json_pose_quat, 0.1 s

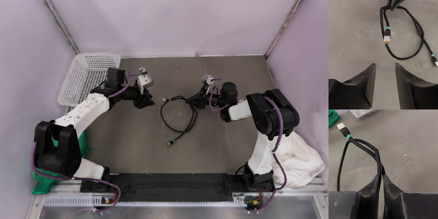R 368 -71 95, 35 93 -12, 88 -37 -29, 6. L 333 101 168, 27 -83 -48, -95 -31 1, 31. Camera -112 20 855, 49 3 -87, 0 -100 -3
{"right": {"position": [0.368, -0.071, 0.095], "rotation": [0.452, -0.672, -0.332, -0.483], "gripper": 0.006}, "left": {"position": [0.333, 0.101, 0.168], "rotation": [0.302, 0.699, -0.502, 0.409], "gripper": 0.031}}

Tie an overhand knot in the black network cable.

{"right": {"gripper": 0.000}, "left": {"position": [0.333, 0.099, 0.166], "rotation": [0.302, 0.700, -0.502, 0.408], "gripper": 0.032}}
